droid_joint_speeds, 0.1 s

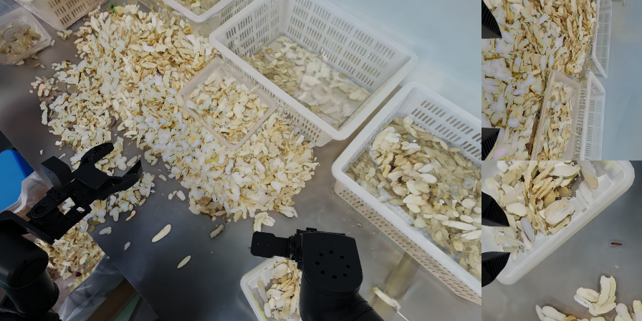R joints 38 -130 -30 -125 -30 38 57, 407 -298 100, 3 -14 -99, 97 26 0, 29. L joints 3 7 10 -157 16 77 -3, 471 227 186, 95 -14 -29, -14 -99 2, 94. Camera 312 -155 815, 36 15 -92, 38 -93 0

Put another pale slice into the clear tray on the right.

[0.57, -0.73, -0.56, -0.03, 0.02, -0.40, -0.25, 0.68, 0.00, 0.00, 0.00, 0.00, 0.00, 0.00, 0.00, 0.00]
